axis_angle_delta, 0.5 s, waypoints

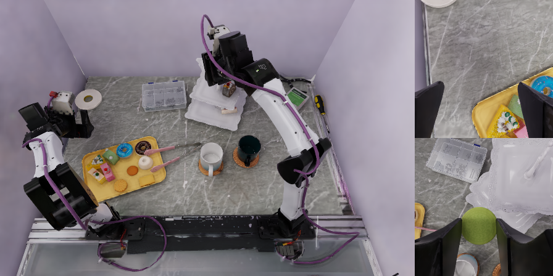R 423 -35 346, 75 40 -53, 46 -89 -2, 43. L 342 454 160, 80 -9 -59, -11 -99 1, 90. Camera -183 4 944, 52 -3 -86, -1 -100 2

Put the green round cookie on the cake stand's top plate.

right position: 7.0 -2.8 -3.4; rotation: -0.50 0.53 -0.69 4.9; gripper: 3.3
left position: 0.0 0.0 0.0
